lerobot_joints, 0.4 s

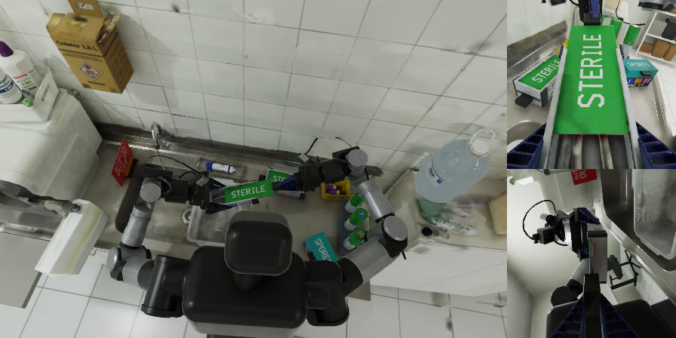R joints -59 -66 42 -78 -157 83 -75, 353 -94 236, -19 96 -21, -17 -24 -95, 16. L joints -19 45 8 -115 112 79 129, 321 88 184, 7 -95 -29, -97 -14 22, 80. Camera -109 -14 1239, 47 1 -88, 5 -100 1
{"right_j1.pos": -58.8, "right_j2.pos": -66.0, "right_j3.pos": 42.3, "right_j4.pos": -77.8, "right_j5.pos": -156.7, "right_j6.pos": 83.2, "right_j7.pos": -75.0, "right_grip.pos": 15, "left_j1.pos": -18.8, "left_j2.pos": 45.1, "left_j3.pos": 8.1, "left_j4.pos": -115.4, "left_j5.pos": 111.5, "left_j6.pos": 79.2, "left_j7.pos": 128.9, "left_grip.pos": 77}

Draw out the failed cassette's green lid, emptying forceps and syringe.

{"right_j1.pos": -59.3, "right_j2.pos": -66.0, "right_j3.pos": 42.0, "right_j4.pos": -74.7, "right_j5.pos": -157.0, "right_j6.pos": 86.0, "right_j7.pos": -75.6, "right_grip.pos": 0, "left_j1.pos": -18.7, "left_j2.pos": 45.1, "left_j3.pos": 8.2, "left_j4.pos": -115.3, "left_j5.pos": 111.3, "left_j6.pos": 79.0, "left_j7.pos": 128.9, "left_grip.pos": 58}
